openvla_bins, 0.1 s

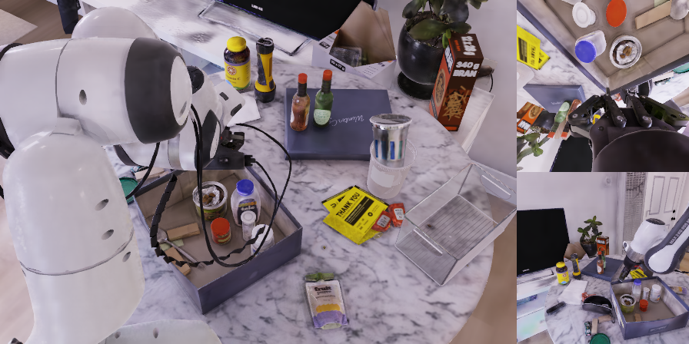R -89 -48 1182, 11 32 94, -99 -2 12, 30. Camera 1039, 0 -65 -76

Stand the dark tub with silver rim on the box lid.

117 143 127 128 124 121 81
